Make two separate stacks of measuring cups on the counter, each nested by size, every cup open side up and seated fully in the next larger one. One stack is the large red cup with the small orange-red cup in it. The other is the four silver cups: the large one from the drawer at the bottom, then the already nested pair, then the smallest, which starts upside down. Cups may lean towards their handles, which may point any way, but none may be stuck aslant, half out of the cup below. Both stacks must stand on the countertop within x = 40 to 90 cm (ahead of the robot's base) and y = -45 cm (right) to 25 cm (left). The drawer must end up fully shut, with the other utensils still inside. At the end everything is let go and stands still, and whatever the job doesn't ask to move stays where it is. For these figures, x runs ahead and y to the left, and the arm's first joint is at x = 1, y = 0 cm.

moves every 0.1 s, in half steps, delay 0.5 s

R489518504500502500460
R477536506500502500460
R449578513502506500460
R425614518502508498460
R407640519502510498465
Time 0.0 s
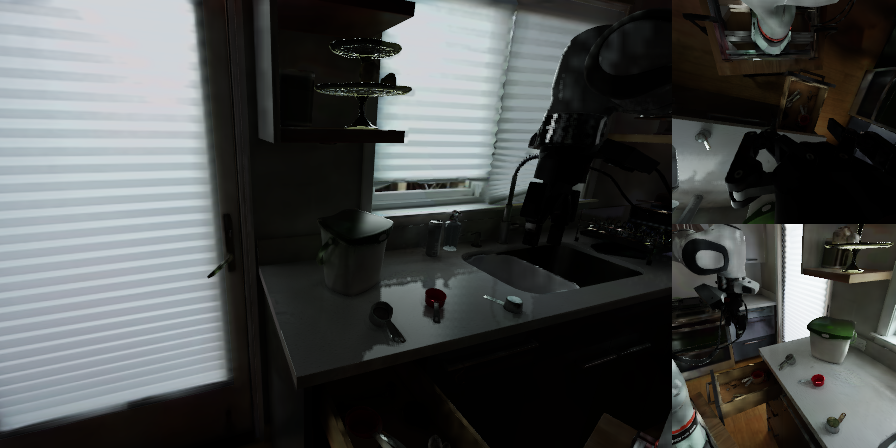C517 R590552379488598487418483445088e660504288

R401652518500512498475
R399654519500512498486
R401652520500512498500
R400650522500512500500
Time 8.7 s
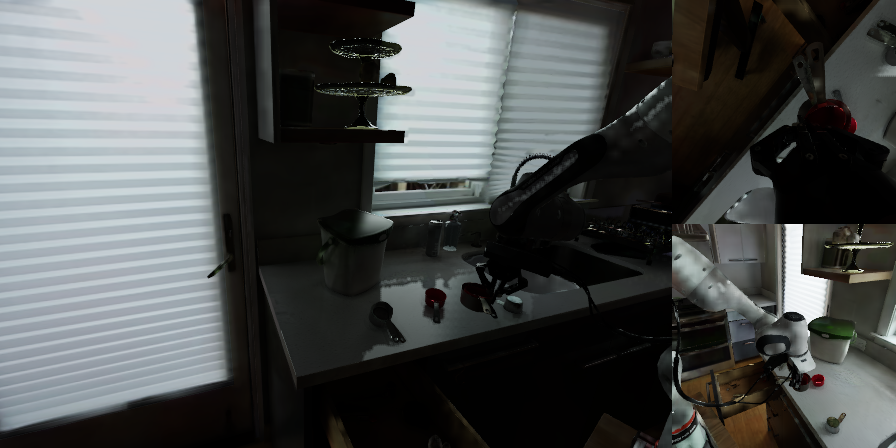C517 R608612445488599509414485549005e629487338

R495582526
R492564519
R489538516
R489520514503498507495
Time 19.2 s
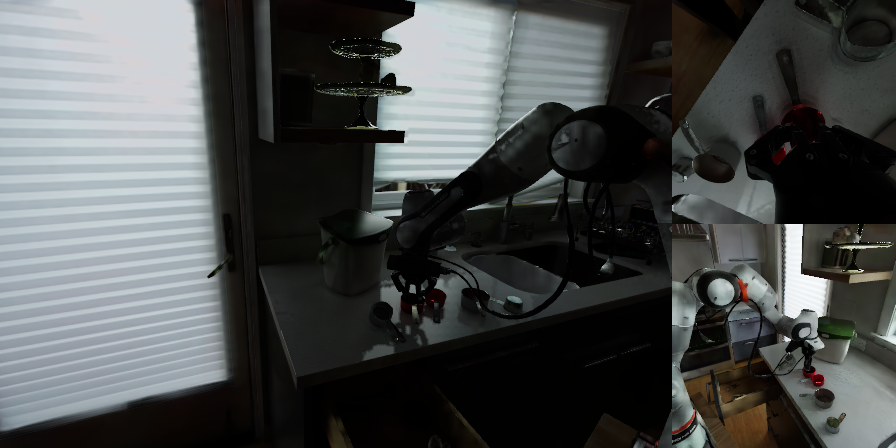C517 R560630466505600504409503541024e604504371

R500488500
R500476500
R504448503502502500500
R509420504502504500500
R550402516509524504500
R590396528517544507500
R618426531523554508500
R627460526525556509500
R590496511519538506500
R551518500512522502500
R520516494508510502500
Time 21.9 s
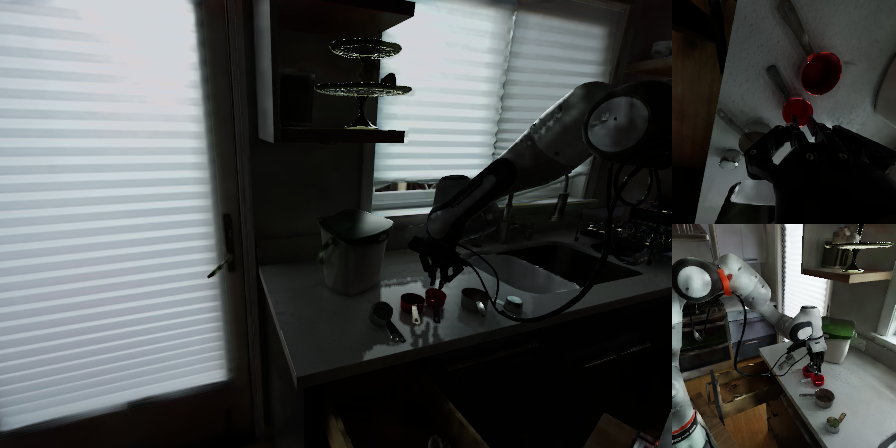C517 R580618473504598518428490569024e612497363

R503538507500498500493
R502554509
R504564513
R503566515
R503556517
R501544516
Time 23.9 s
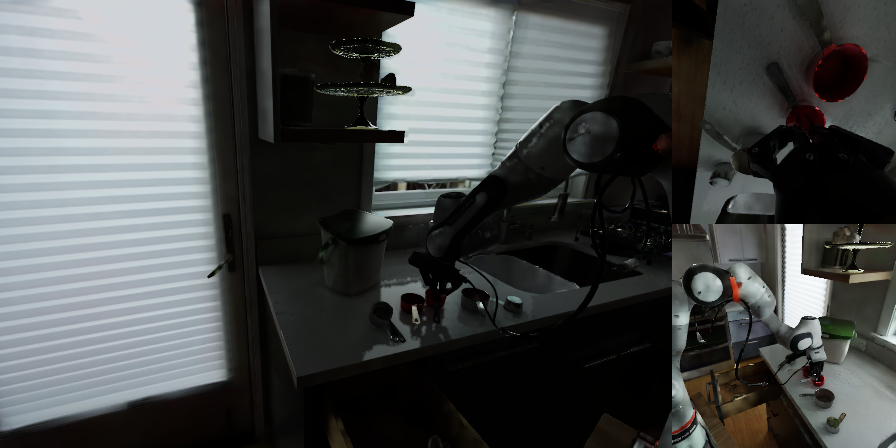C517 R581630474504598518428490569015e609501369

R503498496
R503498496
R501498496
R501498496
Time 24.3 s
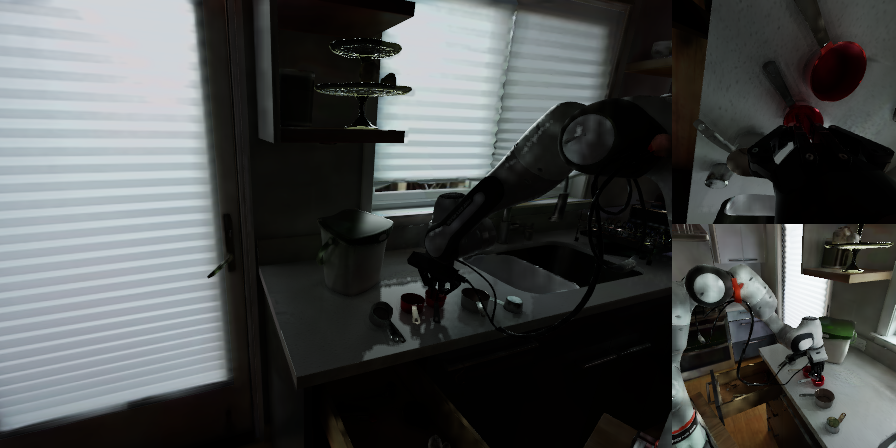C517 R580630475504598518428490568015e609502370

R501498496
R501498496
R501498496
R501498496498500500534
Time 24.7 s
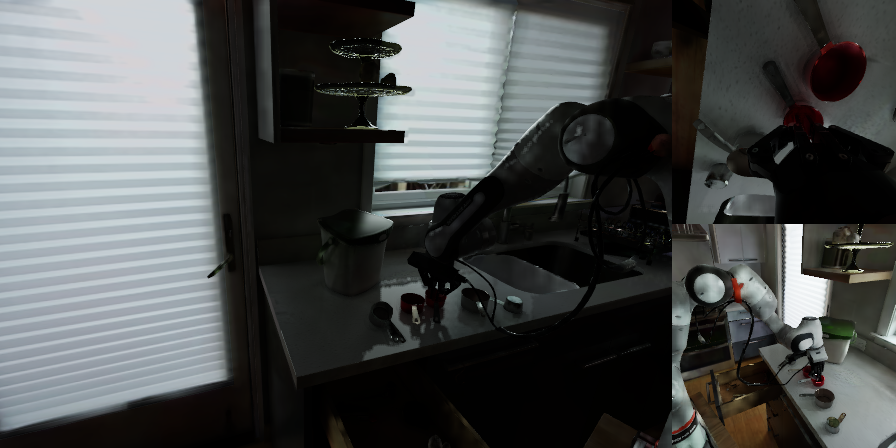C517 R580630475503598518427490568015e609502370

R501498496498500500534
R501498496498500500531
R501498496498500500521
R501488496498500500517
R501478496498500500516
R491452496496492499516
R481430494494482497516
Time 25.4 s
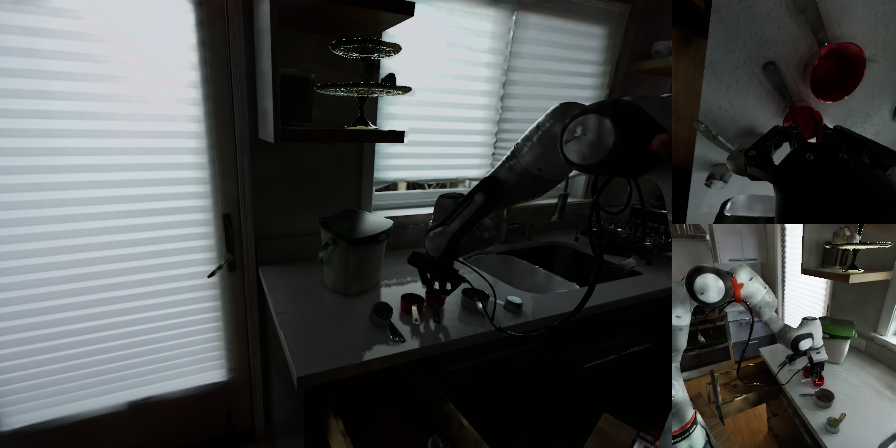C517 R580630475503598518427490568030e609502370

R455418489487458495516
R436414484481440492516
R422422481478428490516
R418434484476422489516
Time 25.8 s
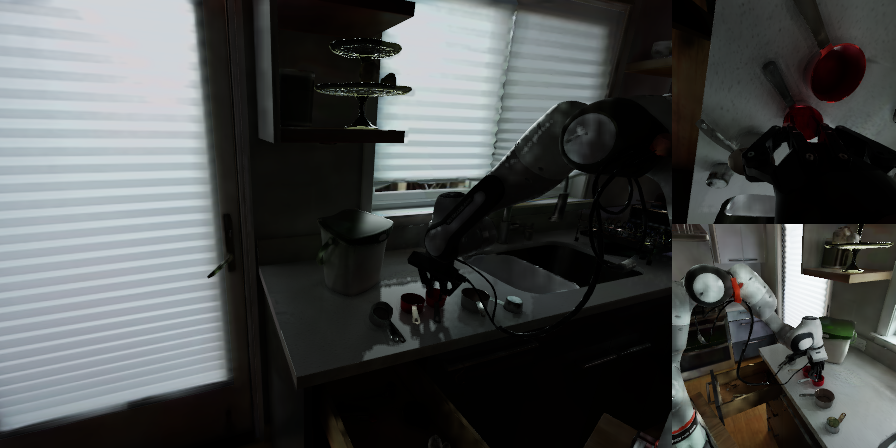C517 R580629475504598517427491568032e609501369

R423464487478424490516
R430492493478430490516
R454522505485452493516
R475540515491474494516
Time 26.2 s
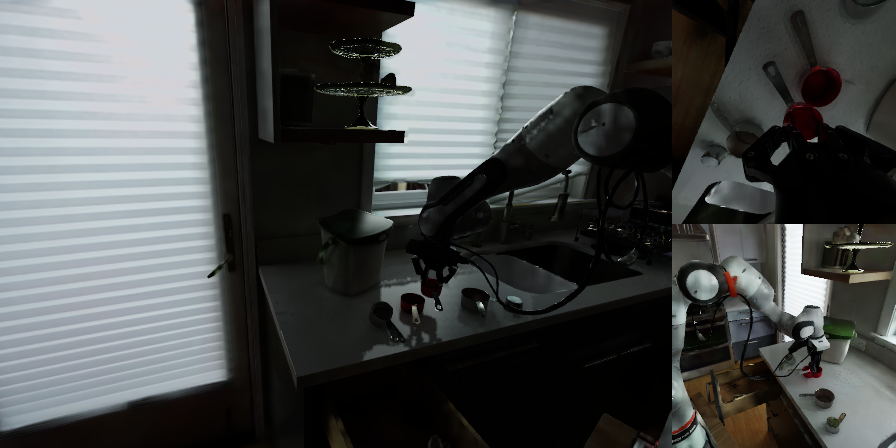C517 R574618472503599511414497551032e610499366

R492540523496488497516
R500530522498496498516
R500518520500498498516
R497510518500500498516
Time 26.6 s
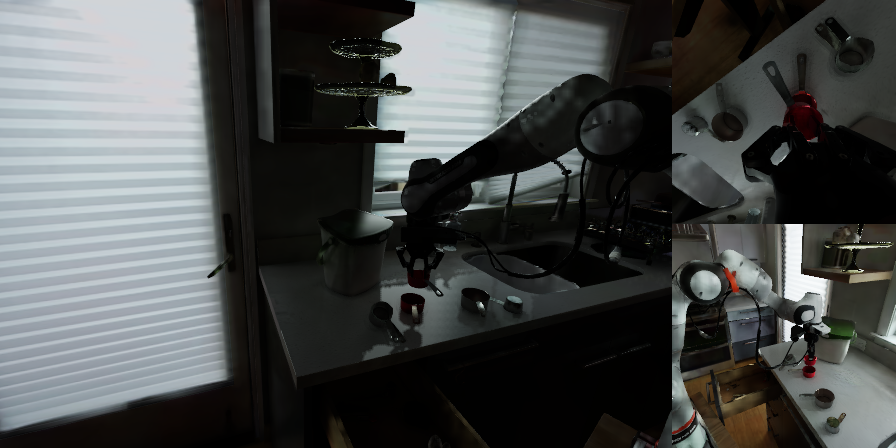C517 R562610467506600501401505515032e609499366

R497508516500500498516
R497508516500502498516
R497508514500502498516
R500508510500502498516
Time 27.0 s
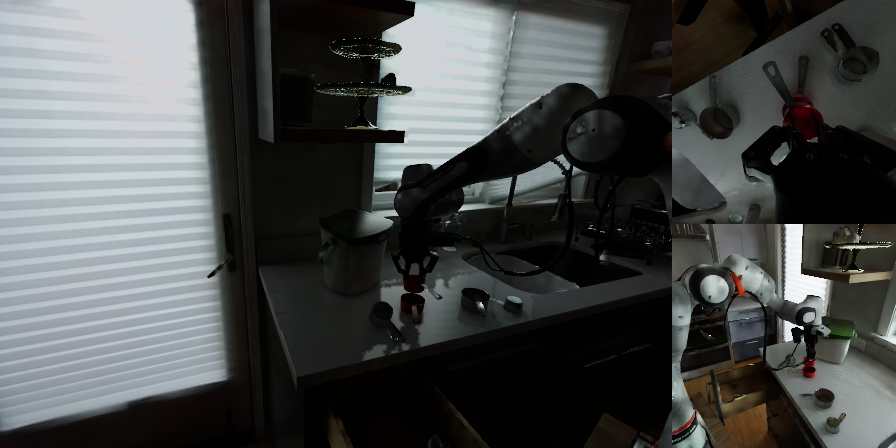C517 R560614467507600498400507506032e607502369

R501506506500502498516
R504502503500502498516
R504498501500502498516
R504496499502502498516
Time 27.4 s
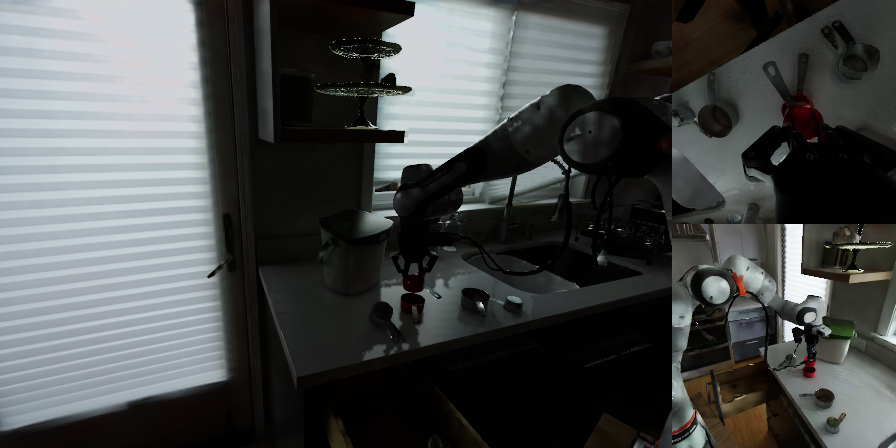C517 R560614468507600498400507506032e606502370

R502496498502502500516
R502498498502500500516
R502498498502500500516
R502498498502500500516
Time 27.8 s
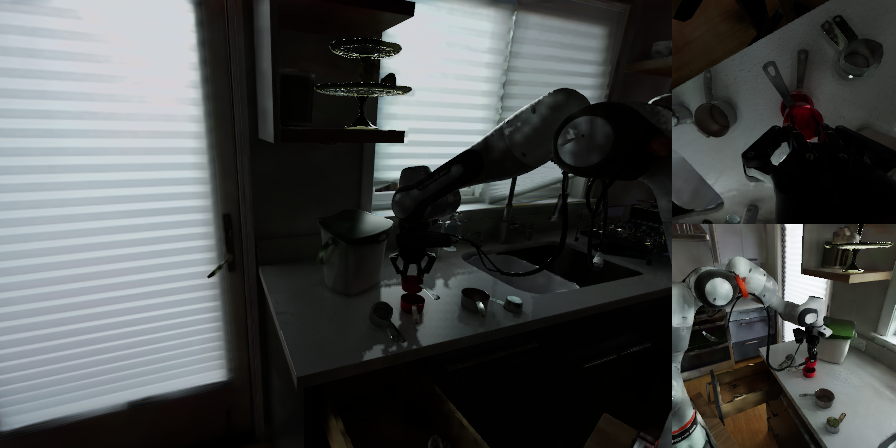C517 R559616469507600498400507506032e606504371

R502498498502500500516
R502498498502500500516
R502498498502500500516
R502502488504500499516
R502508478506500499516
R504526478506500499516
R502542480504500499516
R503554486502500500516
R502562492502500500516
R500562498502498500516
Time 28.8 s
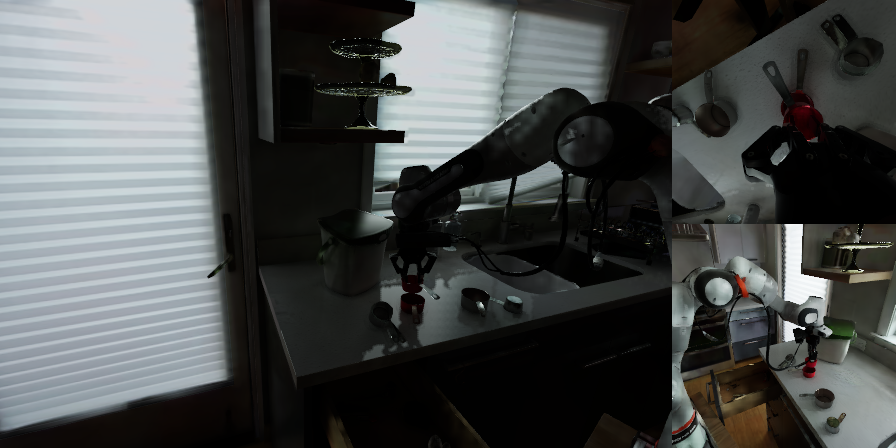C517 R560616469508600498401508507032e606503371

R499562504502498500516
R499552506502500500516
R498540508502500498516
R497526507500500498516
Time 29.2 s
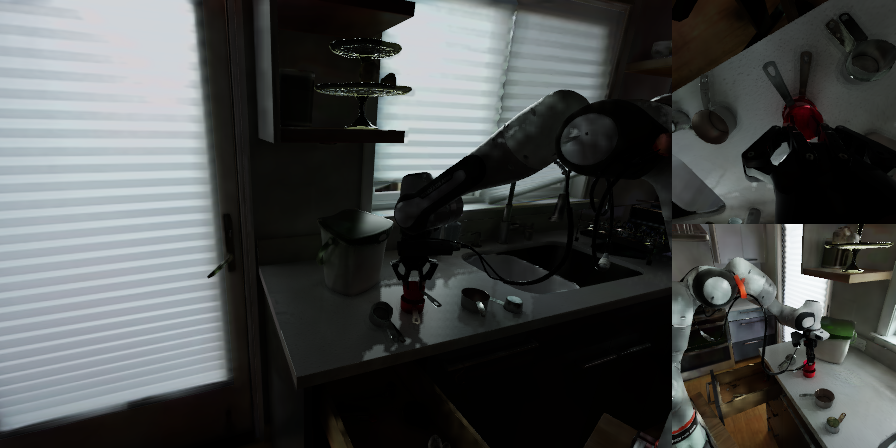C517 R560620467508600500401508507032e606503371

R497518507500500500516
R497512507502500500516
R495510507502500500516
R495510507502500500516
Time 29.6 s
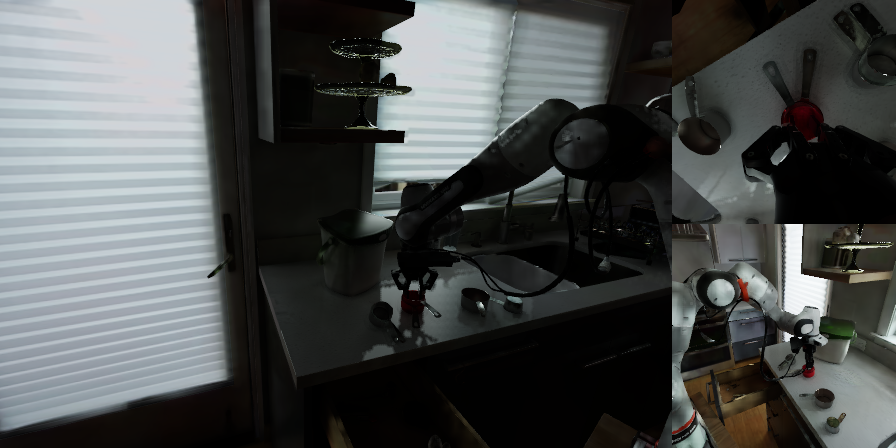C517 R561628466508600500401508507032e605504372

R497512507500500500516
R497510506500500500516
R497508506500500500516
R495504505500498500516
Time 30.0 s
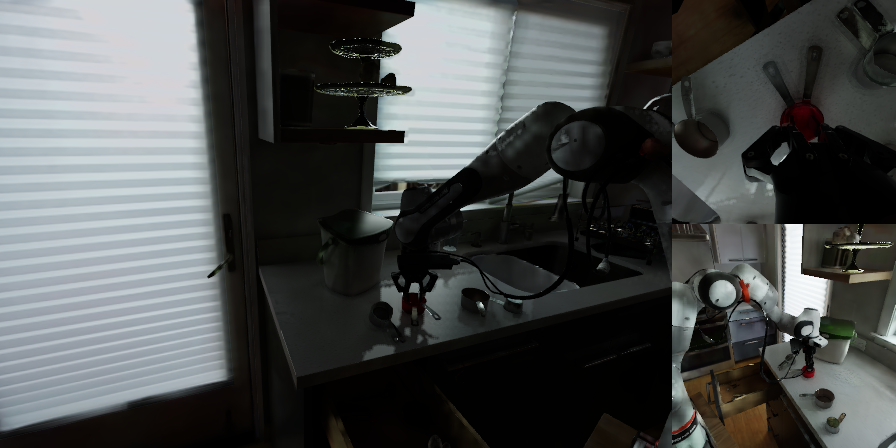C517 R561629466508600500401508507032e605505373

R495500505500498500516
R495500503500498500516
R497500504500500500516
R500500502500500500516
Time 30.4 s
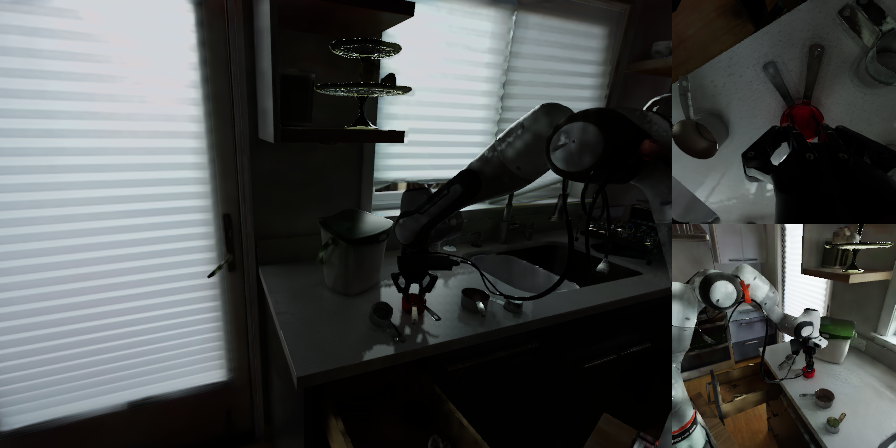C517 R561630466508600500401508507032e604505373

R500500500500500500516
R500500500500500500516
R500500498500500500516
R500498498500500500482
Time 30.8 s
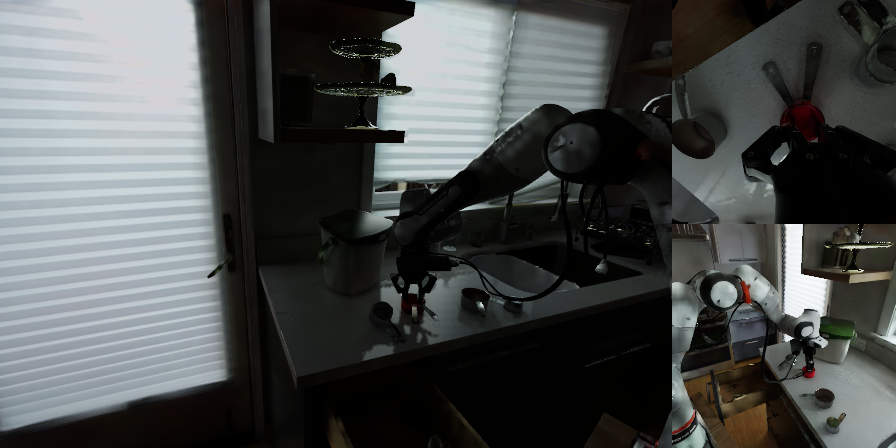C517 R561630467508600500401508507032e604506374

R502496498500500500482
R502496498500500500482
R500496498
R500496498500500500490
R500496498
